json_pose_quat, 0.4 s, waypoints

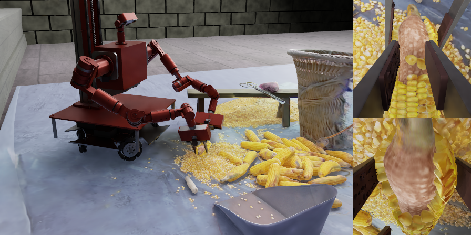R 499 -57 94, 20 33 -92, -98 0 -21, 60. L 502 -12 140, 0 -76 -65, -100 -1 2, 22. Camera 947 -1677 904, -32 88 -34, 94 34 0
{"right": {"position": [0.499, -0.057, 0.094], "rotation": [0.192, -0.705, 0.681, 0.046], "gripper": 0.060}, "left": {"position": [0.502, -0.012, 0.140], "rotation": [0.301, 0.648, -0.635, 0.293], "gripper": 0.022}}

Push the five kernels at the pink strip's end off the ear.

{"right": {"gripper": 0.019}, "left": {"position": [0.501, 0.011, 0.158], "rotation": [0.301, 0.647, -0.636, 0.294], "gripper": 0.046}}
